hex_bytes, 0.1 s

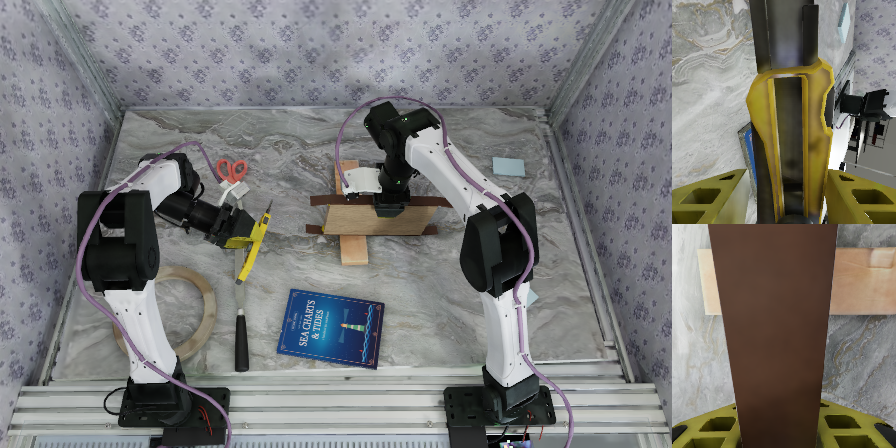R 97 845 522, -13 99 0, -6 0 100, 22. L -167 857 449, 86 47 -21, 45 -88 -14, 36. Camera 971, 0 87 49, 100 0 0

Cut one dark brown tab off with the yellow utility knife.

800800800800800800FFF80381187078680475AFFF
